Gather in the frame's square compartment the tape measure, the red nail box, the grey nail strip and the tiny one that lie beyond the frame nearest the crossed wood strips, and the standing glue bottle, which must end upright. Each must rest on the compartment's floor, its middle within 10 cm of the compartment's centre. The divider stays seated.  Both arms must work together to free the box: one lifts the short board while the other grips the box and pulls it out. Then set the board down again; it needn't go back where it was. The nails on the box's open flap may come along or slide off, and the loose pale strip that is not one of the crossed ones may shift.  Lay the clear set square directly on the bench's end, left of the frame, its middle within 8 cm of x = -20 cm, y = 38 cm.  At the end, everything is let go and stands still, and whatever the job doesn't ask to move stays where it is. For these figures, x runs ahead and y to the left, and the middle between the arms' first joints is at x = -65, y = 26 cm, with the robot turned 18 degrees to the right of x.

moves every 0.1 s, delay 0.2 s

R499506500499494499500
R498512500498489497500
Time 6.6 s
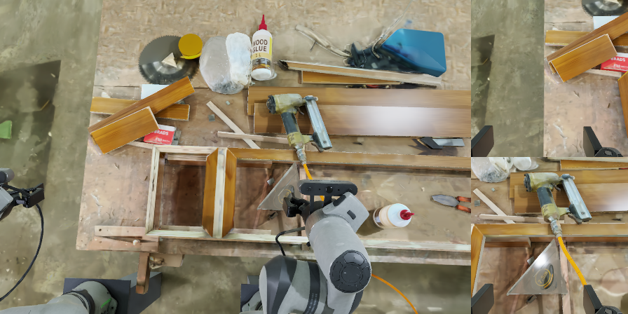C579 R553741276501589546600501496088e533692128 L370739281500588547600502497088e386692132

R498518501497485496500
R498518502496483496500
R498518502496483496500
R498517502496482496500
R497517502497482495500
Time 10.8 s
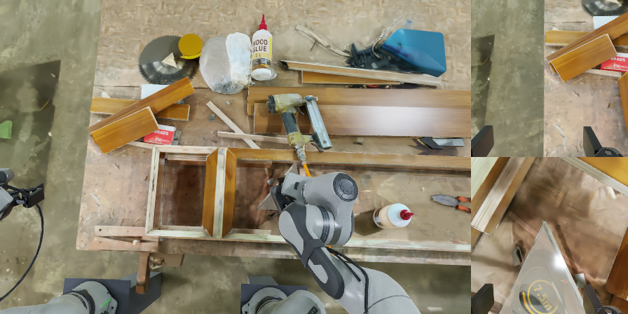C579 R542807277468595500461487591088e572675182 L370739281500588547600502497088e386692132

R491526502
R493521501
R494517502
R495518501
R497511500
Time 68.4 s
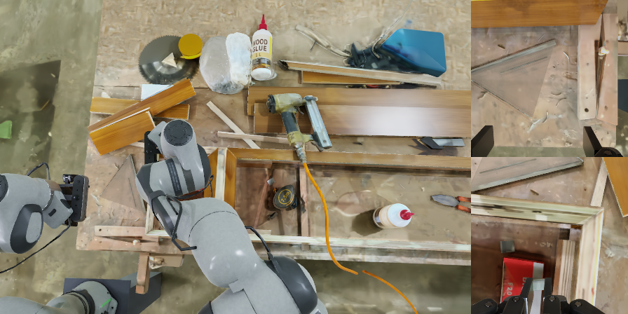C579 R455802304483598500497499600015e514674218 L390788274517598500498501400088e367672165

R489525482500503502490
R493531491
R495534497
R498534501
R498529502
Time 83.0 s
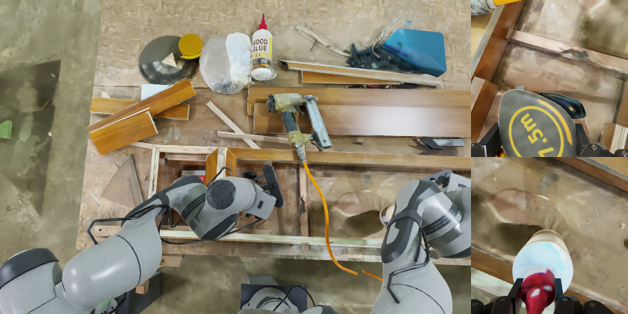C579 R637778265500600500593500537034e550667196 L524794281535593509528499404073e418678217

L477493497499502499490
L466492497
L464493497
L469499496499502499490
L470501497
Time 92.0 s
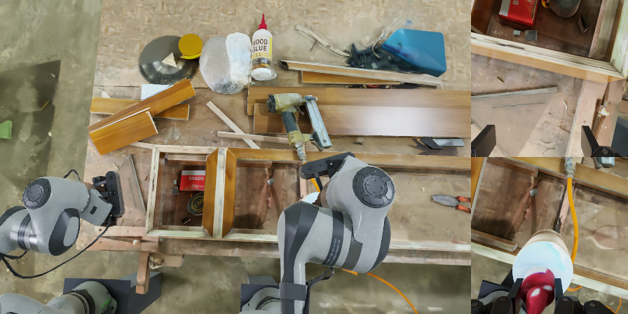C579 R556739268500600500597500526034e533674152 L410790273519598502520498402085e371669170

R466506501 L468490498500500503500
R466506501501502500490 L468489498500501503500
R466506501 L468489499500501502500
R467506502 L467488499500500502500
R466505502501502500490 L468489498500500503500
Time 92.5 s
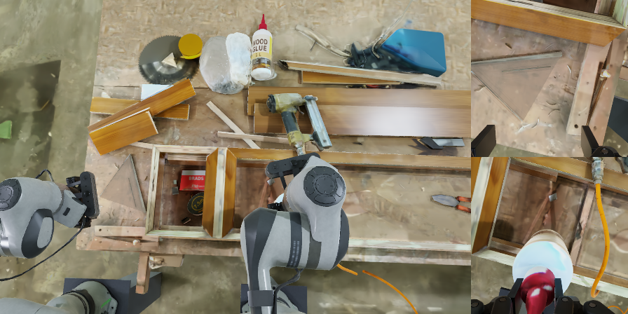C579 R538743268501600499597500523034e533675150 L393785272514599502520499402085e371673161

R467506501 L468488498
R466506501 L468489499500501502500
R467506502500502501490 L471490499
R467506503 L476491499500500502500
R467506503 L487495500
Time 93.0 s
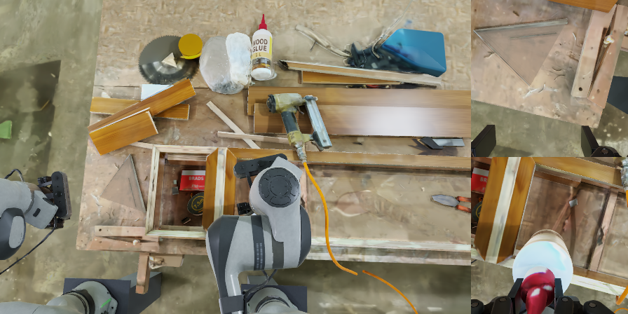C579 R519745269500600500598500520034e532675150 L376779271509600502520500402085e373675155

R466505502500501499490 L497498500
R466505502500502500490 L503501501
R466505502 L502501501
R467505503501502500490 L502500501
R466505502 L502500501
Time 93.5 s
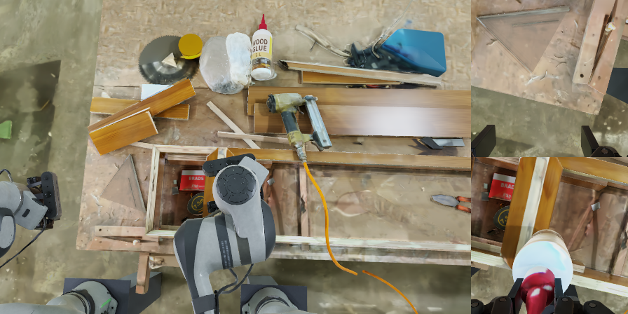C579 R502749269500600499598500519034e531673154 L372778271508600502521500402085e373675154

R466505502 L502500501
R467505502500502501490
R467505503
R467505503500502500490
R466505502
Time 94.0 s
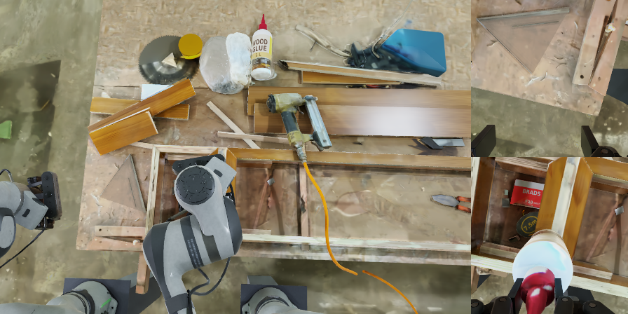C579 R484752270500600500599500516034e529671160 L373778271509600502521500402085e373675154

R467505503500502500490
R467504503
R467505502
R467508502501502500490
R468510502
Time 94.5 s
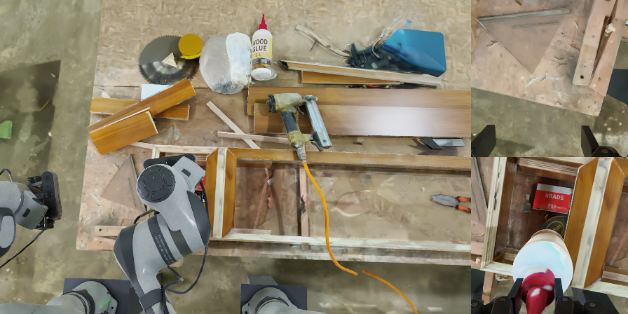C579 R466755270500600499599500514034e526668169 L373778271509600502521500402085e373675154

R473517503501502499490
R477522503
R489530504
R497533503
R502533503
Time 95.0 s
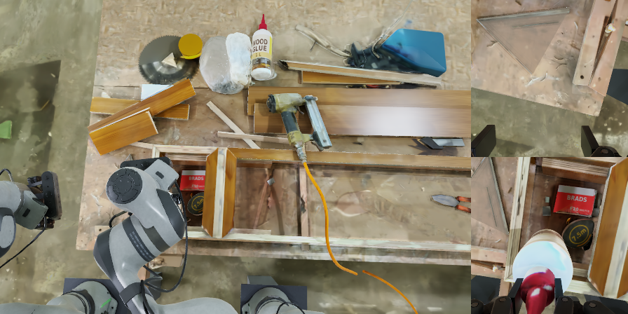C579 R452765270500600499599500512034e524667179 L373778271509600502521500402085e373675154

R499531503
R498529504
R499527505
R500516504
R499512504
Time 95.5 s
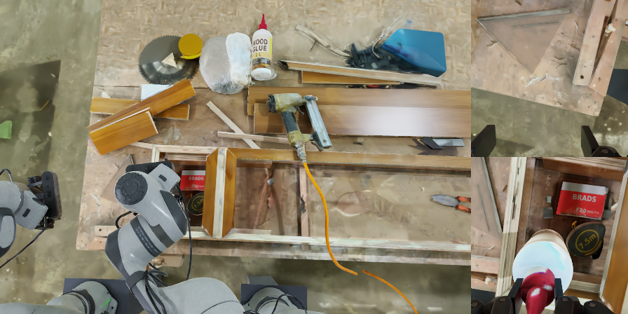C579 R451781271500600499599500512034e522666187 L373778271509600502521500402085e373675154

R499512503
R499516503
R500514503
R501508503
R500507501
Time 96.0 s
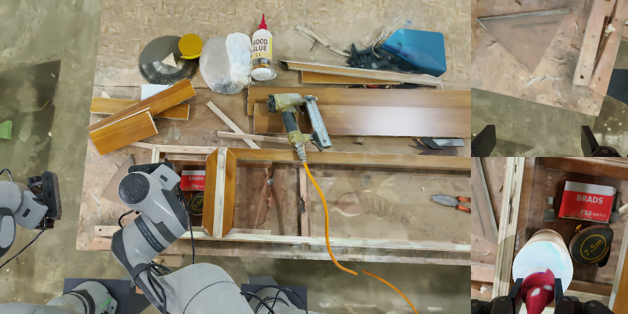C579 R451788273500600499599500512034e521667193 L373778271509600502521500402085e373675154

R501508501
R501508502
R501507502
R500506501
R501504501
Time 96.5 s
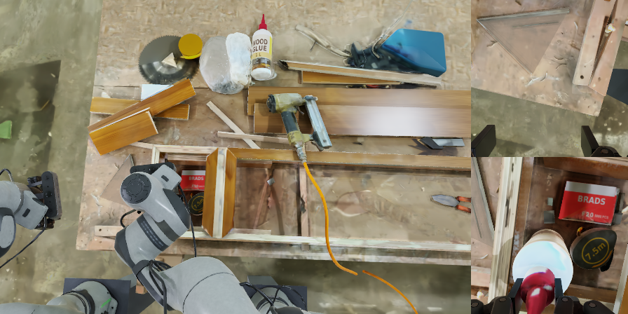C579 R450792273500600499599500512034e521667196 L373778271509600502521500402085e373675154

R501501501
hold
hold
hold
hold
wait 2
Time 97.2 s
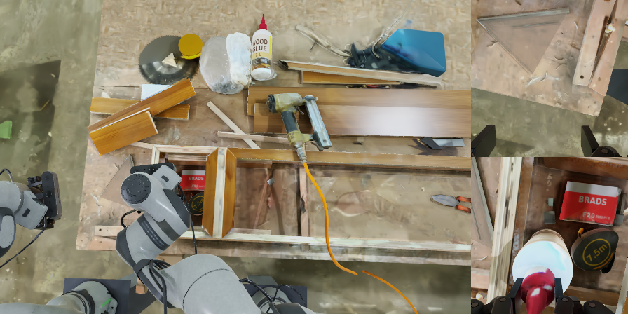C579 R450793273500600500599500512034e521667197 L373778271509600502521500402085e373675154

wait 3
R501500500500500500526
R501499500500500500526
R501499500500500500526
R500500499499500500518
R500487499499500501508
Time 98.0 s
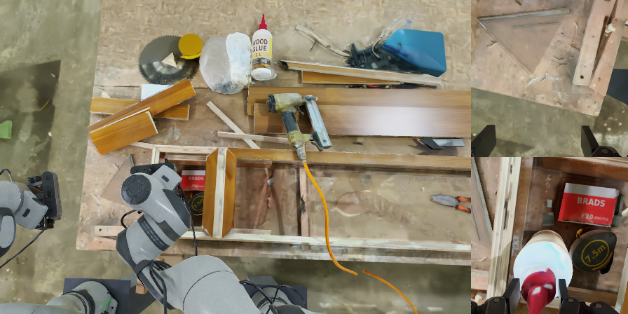C579 R450792273501600501599499511052e521667195 L373778271509600502521500402085e373675154

R499472500
R501454499
R501450497
R510454504
R519459510
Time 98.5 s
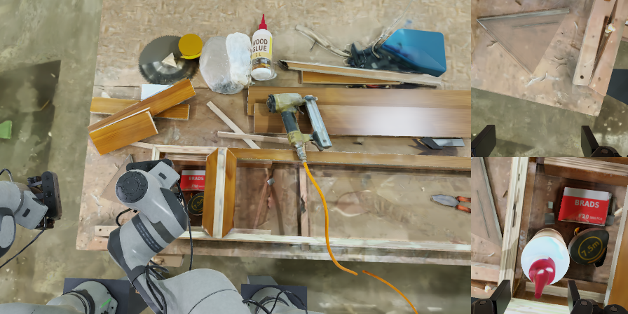C579 R450776273500600501599500511060e522666188 L373778271509600502520500402085e373675154

R526465514
R526467514
R521475510
R516482508
R507492503
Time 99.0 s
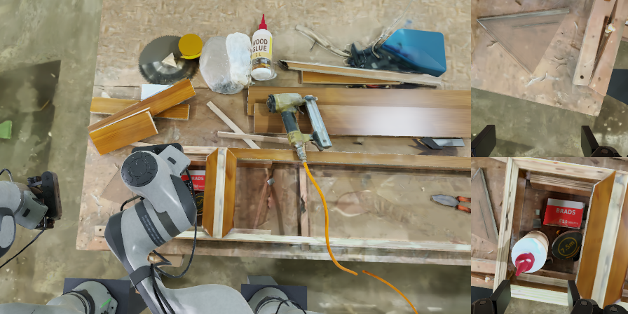C579 R462757280500600500599500511060e525666181 L373778271509600502520500402085e373675154

R503498501
hold
hold
hold
hold
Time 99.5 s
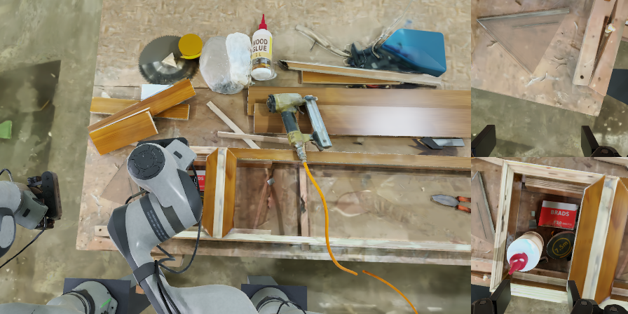C579 R463755281500600500599500511060e525666180 L373778271509600502520500402085e373675154

hold
hold
hold
hold
hold
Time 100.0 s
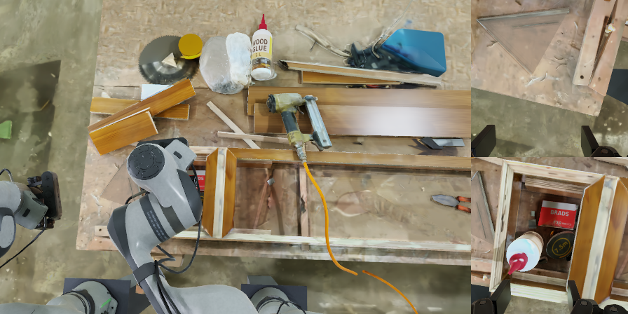C579 R464755281500600500599500511060e525666180 L373778271509600502520500402085e373675154

hold
hold
hold
hold
hold
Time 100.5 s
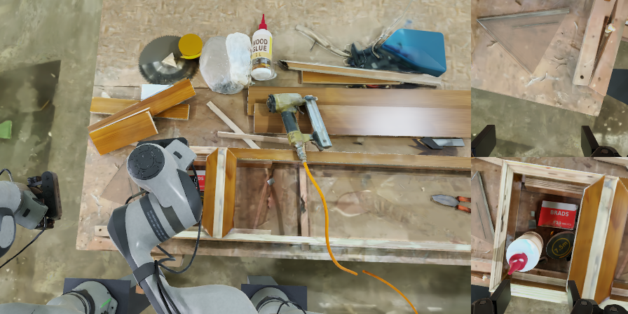C579 R464755281500600500599500511060e525666180 L373778271509600502520500402085e373675154

done
